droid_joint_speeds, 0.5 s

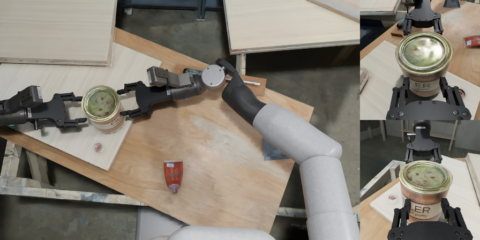R joints 70 1 -97 -45 66 -15 52, 431 227 133, -21 95 -22, 97 23 8, 54. L joints -78 81 104 -73 -68 -25 -73, 404 342 137, 25 -87 -43, -97 -24 -8, 53. Camera 105 56 1044, 30 1 -96, 4 -100 0

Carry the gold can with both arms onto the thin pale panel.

[-0.09, -0.07, 0.09, 0.15, -0.11, -0.03, 0.07, 0.30, 0.06, -0.05, 0.02, 0.07, -0.02, -0.09, 0.01, 0.29]
